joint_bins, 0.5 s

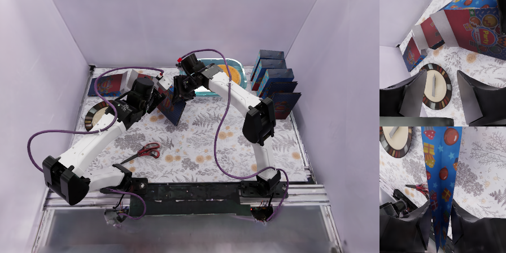R joints 41 121 116 -49 -19 28, 342 89 183, 20 60 -78, 39 -77 -50, 27. L joints -31 63 60 -31 -22 27, 310 208 250, 84 -7 -54, -42 -72 -56, 53. Camera -220 27 942, 49 0 -87, 2 -100 1

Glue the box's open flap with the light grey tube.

127 129 127 129 116 84 0 197 155 140 110 194 163 147
